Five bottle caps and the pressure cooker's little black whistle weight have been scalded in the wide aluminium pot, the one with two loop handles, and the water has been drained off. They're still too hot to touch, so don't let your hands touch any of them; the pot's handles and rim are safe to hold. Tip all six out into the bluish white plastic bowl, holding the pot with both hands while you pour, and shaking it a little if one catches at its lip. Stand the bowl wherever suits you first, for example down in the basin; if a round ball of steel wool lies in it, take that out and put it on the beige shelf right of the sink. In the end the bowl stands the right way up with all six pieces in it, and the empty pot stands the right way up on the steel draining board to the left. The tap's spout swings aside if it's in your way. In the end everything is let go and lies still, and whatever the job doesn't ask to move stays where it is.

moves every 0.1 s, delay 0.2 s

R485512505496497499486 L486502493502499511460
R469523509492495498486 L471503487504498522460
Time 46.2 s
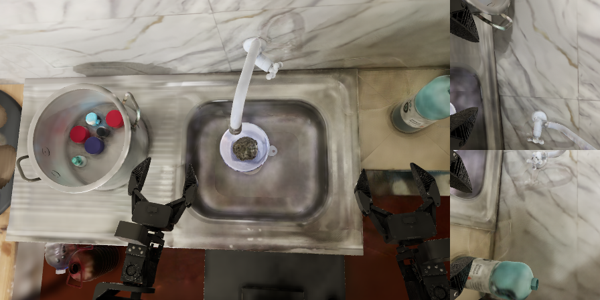C578 R559680269489529595599499512093e574651124 L442677274515526595599503484093e425651125

R459524513491493497488e521520532 L466508482502498527460e461470488
R458524514492492498494e521521537 L465509481501498527462e458469491
R458524514492491497500 L468507482500500528478
R459526513491492497500 L466508482500499528487
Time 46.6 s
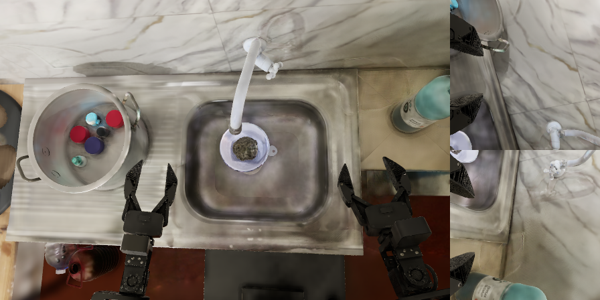C578 R546690273483542589598497520079e577657133 L429678268503524597592537488048e418644121

R459522514492493497500 L465506482499498527495
R459522513491493496500 L465508482498498527500
R457522513491492496500 L464506483498498527500
R458521514492492495500e490516550 L464506484498498527500
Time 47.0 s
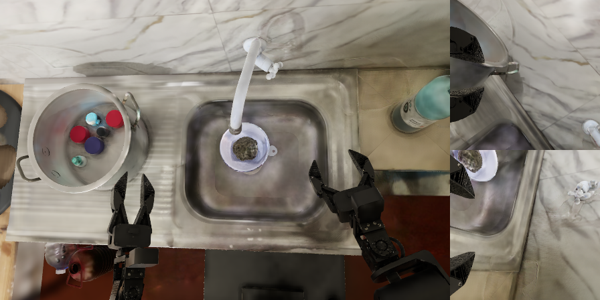C578 R530703277478556580595495530079e577665149 L415679261491523597570570490035e410635118

R458523513492493495500e488513551 L462505485498498527500
R457522513491492495500 L462504486498498527500
R457523512491491495500 L461504487497497527500
R457521513491492495500 L461504487497497527500
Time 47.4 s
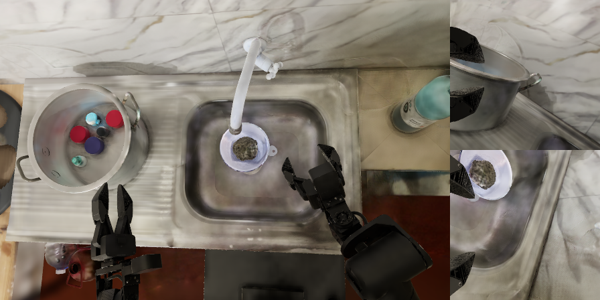C578 R515713281475568569591493541079e571671168 L400681255479519596538592490035e406629117

R457523511489492495500 L461503488496497527500
R456520512488492495500e471494558 L460503489495496527500
R456519512486492494500e466487563 L459502497496496526500
R457517513484493492500 L459503503496496526500
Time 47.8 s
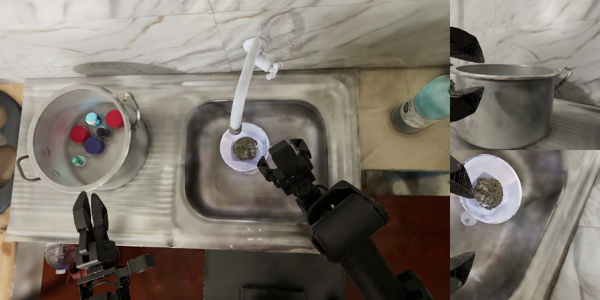C578 R498723284473580553585494552079e560670189 L384681250467514594500599485035e403628118

R455516512483493493500 L457501509496496526500
R458516513483493493500 L457502511495495526500
R481511512490496493500e497452566 L456501513495495526500
R502505511496499494500e501470536 L457501513494494525500
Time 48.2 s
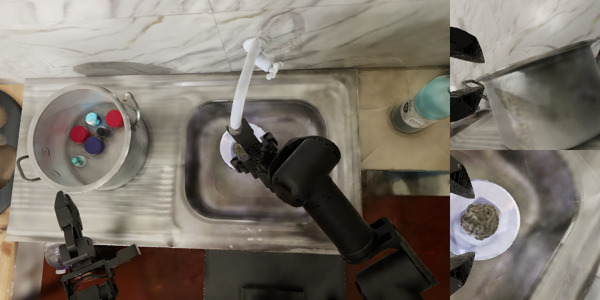C578 R478731285474592530579503561079e551661214 L366681252457506590465591477035e399633125

R508502508500500496500 L456501513493493526500
R505502502 L457501513493493526500
L474501508496496514500
Re505497504 L492501504499499504500
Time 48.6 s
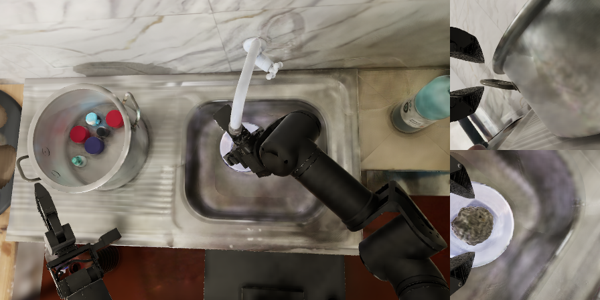C578 R478732288479594527579500562079e550651227 L348682257448497586437569464035e395639133

Re505497504
R503501501
hold
hold
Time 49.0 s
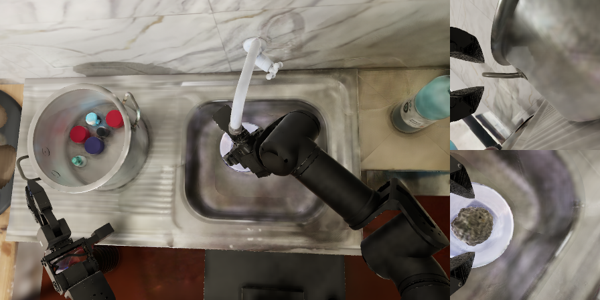C578 R478732288479594527578499562079e551651227 L346682258448496585435567463035e393641137

hold
hold
hold
hold
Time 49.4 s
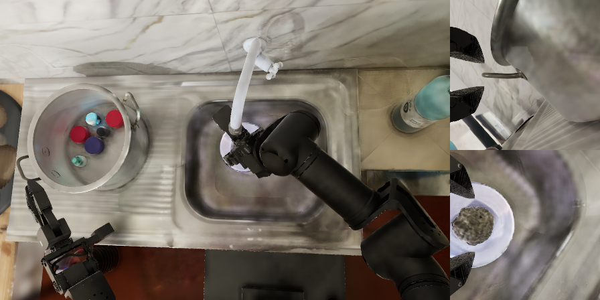C578 R478732288479594527578500562079e551651227 L346682258448496585435567463035e393641137

R501516500 L493499512
R501533500 L485499524
R504541498 L483497527
R503538496 L484496523
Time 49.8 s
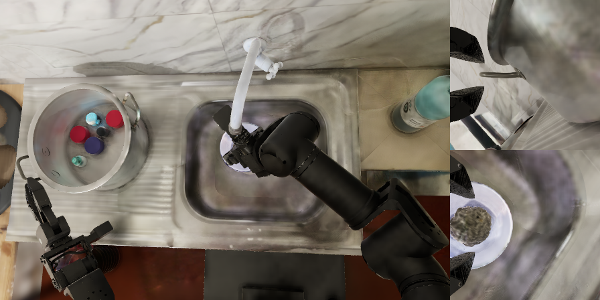C578 R478737289478594528579500562079e550651227 L344682262448497585435567463035e392642140

R500528496 L488498518
R500522496 L490498514
R499511499 L495499507
R502506498 L498500502
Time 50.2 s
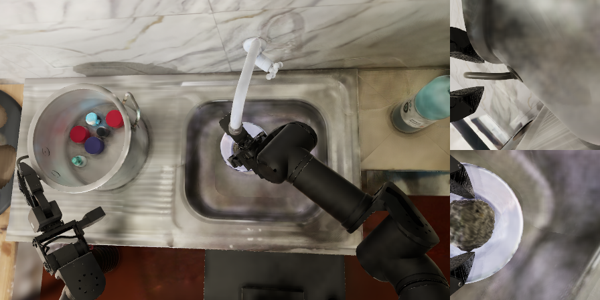C578 R478749289478594527579501561078e548651227 L339681270448496585435567463035e389643145

R503504496
R502503497
R502503497
R502503497
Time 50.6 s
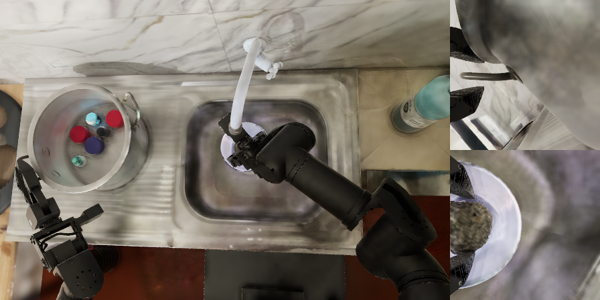C578 R478750289479594528579500562077e548650228 L338681270448496585435567463035e389644146

R502502497
R501502497
R501502498
R501501499
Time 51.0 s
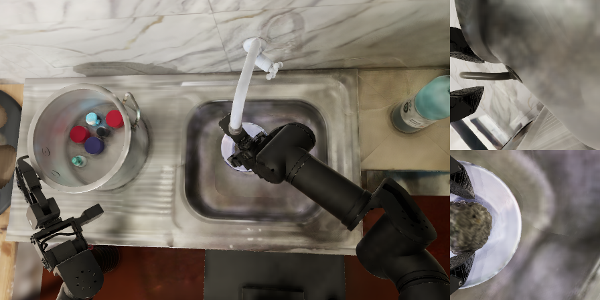C578 R478750288479594527579500562077e548650228 L338681270448496585435567463035e389644146

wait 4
R500500500500500500460 L500500500500499500466
R500500500500500500460 L500500500500499500466
R498498502500500501460 L502500501500500500475
R498498502501500501460 L502501500500500500493
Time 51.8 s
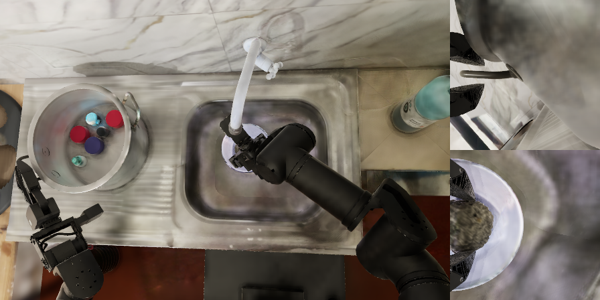C578 R479751288479594527578500562065e548650228 L338681270447496585435567463009e389644146

R499498502501500501460 L501501500500500500493
R500500500500500500460 L500500500500500500493
hold
hold
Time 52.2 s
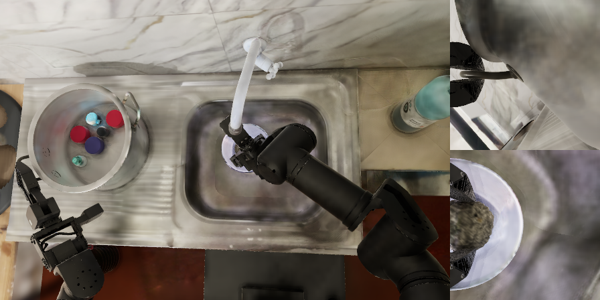C578 R479751288479594527578500562065e549650228 L338681270447496585435567463009e389644147

hold
hold
R499476500 L504500494
R498452500501499501490 L509501489500499499493
R504441505502500503490 L513501481500497499493
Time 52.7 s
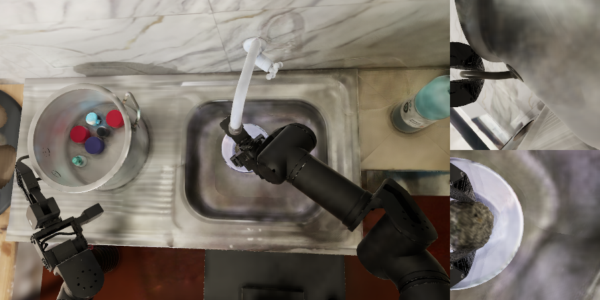C578 R480749286480595525578499562065e551650228 L338681270447496585435567463009e390644145

R515445503 L516501477500496500493
R531455500502500502490 L519501473500496500493
R539462498502500503490 L521501472500495500493
R547468497e553492495 L522501470500495499492
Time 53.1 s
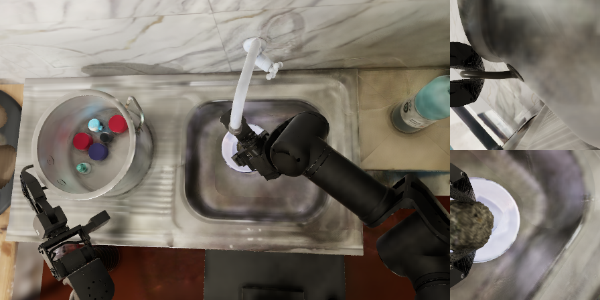C578 R485727286478594527578500563065e562649228 L344681261443496582437567459009e393644140

R546468496502500502490e552487496 L523501470501495499493
R550472497503501500490 L522501469500495500493
R551476495 L522501469500495499493
R552481494501503501490 L521501471500495499493
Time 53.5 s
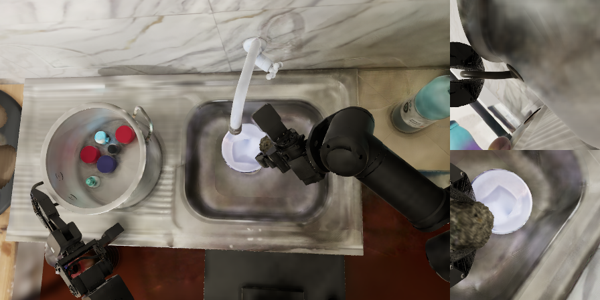C578 R504715284477593528578501563065e581646225 L353681250437496577440566455009e400644133

R554483495501505501490e549481481 L520501472500495499493
R554485494501505500490e548478479 L517501475500496499493
R555485494501505499490 L516501477500497500493
R554487495501505500490 L512501482500497500493
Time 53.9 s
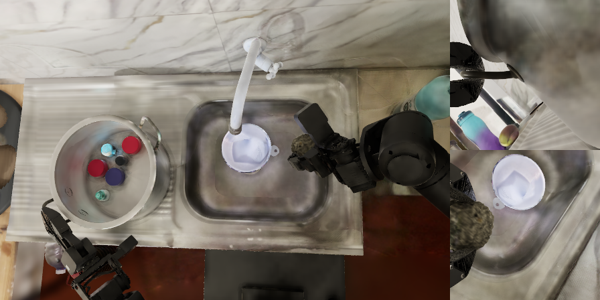C578 R526709281477593530581501558065e599641218 L361681239432496574444567451009e407644127

R556490496501506500490 L509501486
R557497499500508499490 L505501492
R557502502499509499490 L504501497
R556507503499509499490 L503501499
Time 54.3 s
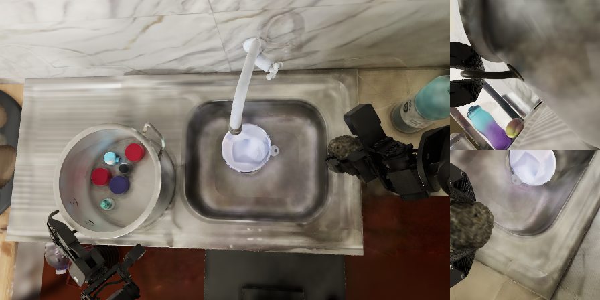C578 R548706279480593532586501551065e613633208 L364681234430496571445567450009e411644124

R557510504499509498490 L503501500
R541520502499506499490 L503501500
R526527502500504499490 L503501500
R512526498 L503501500
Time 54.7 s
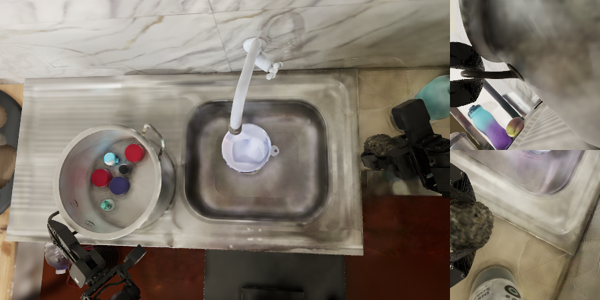C578 R568710281485593532591500542065e619628201 L364681233430496571445567450009e411644124

R505521497 L502501500
R501510499 L502501501
R498503499 L502501501
L502501501
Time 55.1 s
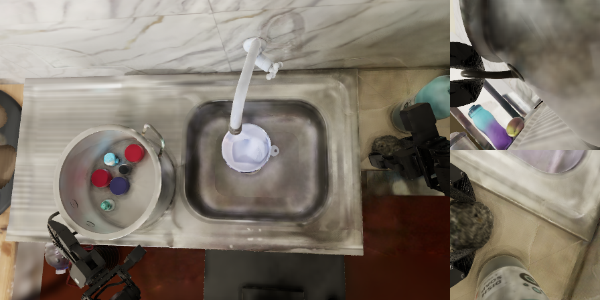C578 R572719281486594532591500540065e620629199 L364681233430496571445567450009e411644124

L502501501
R499499501 L502501501
R499499501 L502501501
L502501501
L502501501
L502501501
L502501501
L502501501
L502501501
L502501501
R500500501500501500524 L502501501
R500500501500501500524 L502501501
R500500500500500500522 L502501501
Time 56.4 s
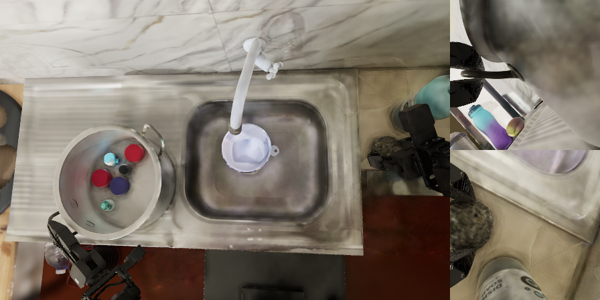C578 R571718281486594532592500540066e620629199 L364681233430496571445567450009e411644124

R499500500500500500511 L502501501
L502501501
L502501501
L502501501
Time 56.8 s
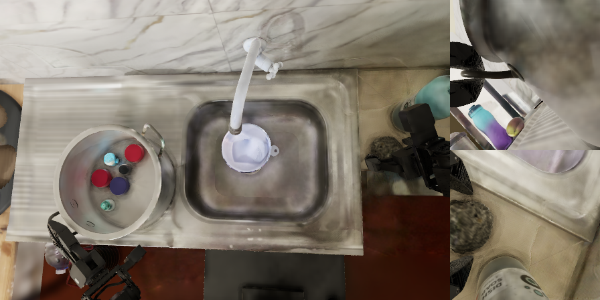C578 R571718281486594532592500540089e620629199 L364681233430496571445567450009e411644124

L502501501
R498477497501498500500 L502501501
R495454495502496500500 L502501501
R487453490509489500500 L502501501
R476465481514482500500 L502501501
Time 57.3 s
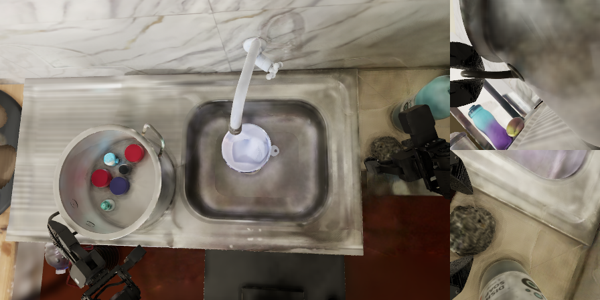C578 R570710279485594532591500542089e622626197 L364681233430496571445567450009e411644124

R466483476513477498500 L502501501
R461490485514477497500 L502501501
R457494493514478496500 L502501501
R456496495513478495500 L502501501
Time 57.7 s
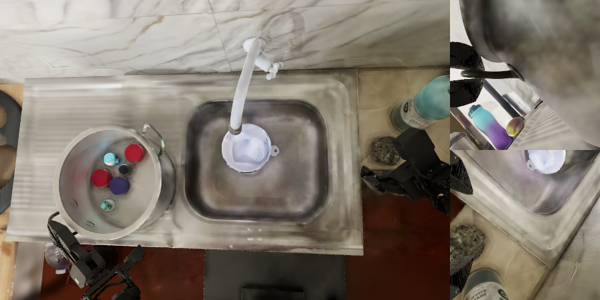C578 R557699275475585546575487565089e626619191 L364681233430496571445567450009e411644124

R453495498514478495500 L502501501
R453495499515478495500 L502501501
R452495499515479495500e490521506 L502501501
R453496499515480495500e489521508 L502501501
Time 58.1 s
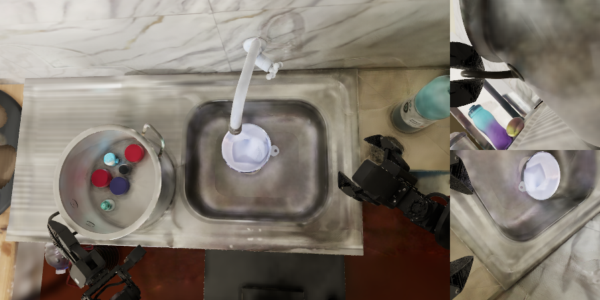C578 R540697275466576555550465579089e624624193 L364681233430496571445567450009e411644124

R453497498515480494500 L502501501
R454497498515480493500 L502501501
R453496498516481493500 L502501501
R454496499517481493500 L502501501
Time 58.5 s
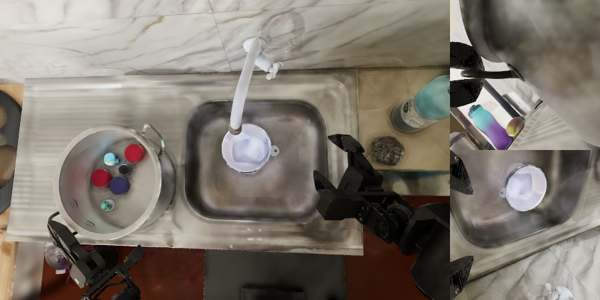C578 R522694277456566561523443579089e620631197 L364681233430496571445567450009e411644124

R455497499517482493500 L502501501
R457498500518483492500 L502501501
R455498499518483492500 L502501501
R456498500518483492500e480513519 L502501501
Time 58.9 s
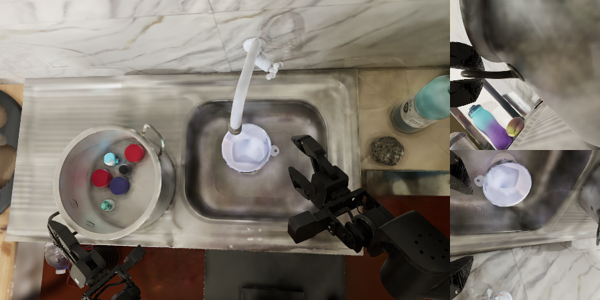C578 R504691278446554565498422563089e613636205 L364681233430496571445567450009e411644124

R457497502520484492500e478512519 L502501501
R458499502520485492500 L502501501
R456498501521487491500 L502501501
R456496503522489490500 L502501501
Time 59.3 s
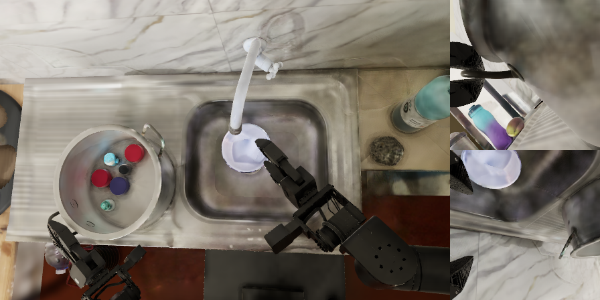C578 R486688278436541565478409535089e604640213 L364681233430496571445567450009e411644124

R454496502522490490500 L502501501
R455495504523491490500 L502501501
R454495504523493490500e457511518 L502501501
R454496504524494489500e455511515 L502501501
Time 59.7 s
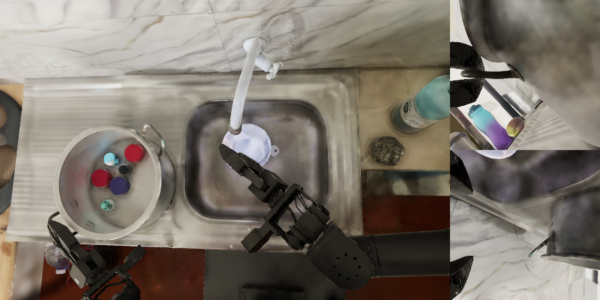C578 R467685280431527567463407500089e589644223 L364681233430496571445567450009e411644124

R455496504524495489500 L502501501
R455496504524495489500 L502501501
R455493505524496490500 L502501501
R455494505525497490500 L502501501
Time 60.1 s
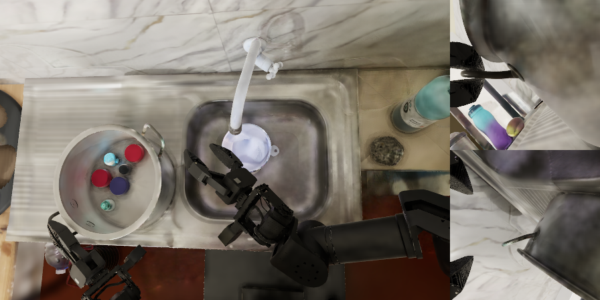C578 R448682281429514569451419466089e571647229 L364681233430496571445567450009e411644124

R473497503515498494500e473506498 L502501501
R492501501504499497500e495505496 L502501501
R503502503 L502501501
R502500502 L502501501
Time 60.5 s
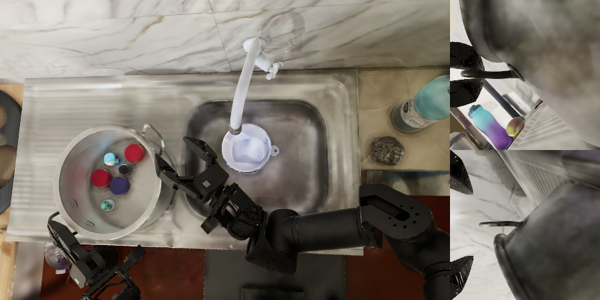C578 R436680282427505569447433448089e558648230 L364681233430496571445567450009e411644124

L502501501
L502501501
L502501501
L502501501
L502501501
L502501501
L502501501
L502501501
L502501501
R490501509500501500460 L502501501
R479501517500501500460 L502501501
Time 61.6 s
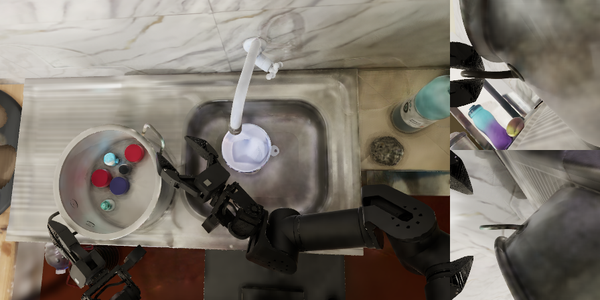C578 R437680283428505569446433449089e557648230 L364681233430496571445567450009e411644124

R477499519500501501460 L502501501
R481499518500500501468e483507493 L502501501
R486501514500500500482e488508492 L502501501
R491500513500501501490 L502501501
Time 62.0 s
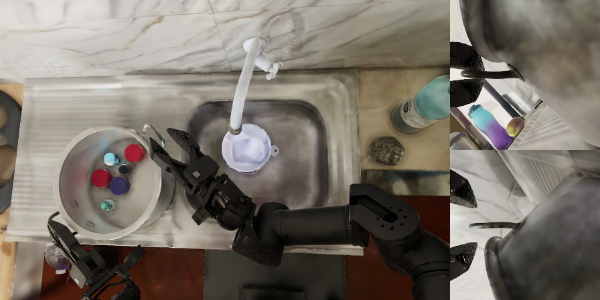C578 R429681289427505569446433448044e552649229 L364681233430496571445567450009e411644124

R494499507 L502501501
R498500503 L502501501
L502501501
L502501501
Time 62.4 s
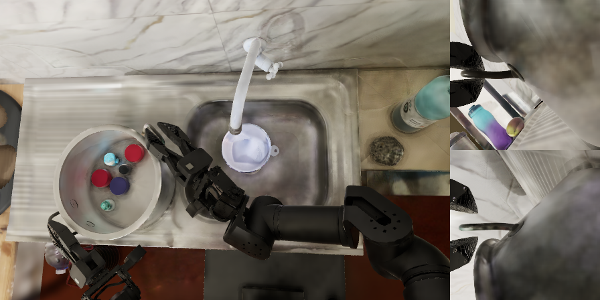C578 R427681292428505569446433449035e549651228 L364681233430496571445567450009e411644124

L502501501
L502501501
L502501501
L502501501
L502501501
L502501501
L502501501
L502501501
L502501501
R500500500500500500466 L502501501
R500500500500500500466 L502501501
R500500500500500500475 L502501501
R501501501500501499493 L502501501
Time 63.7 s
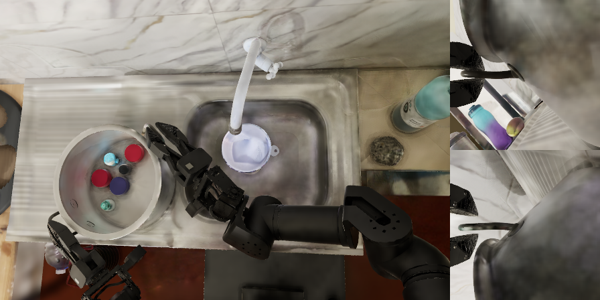C578 R426681292428504569447433448008e549651228 L364681233430496571445567450009e411644124

R501501501500501499492 L502501501
R501501500500500500492 L502501501
L502501501
L502501501
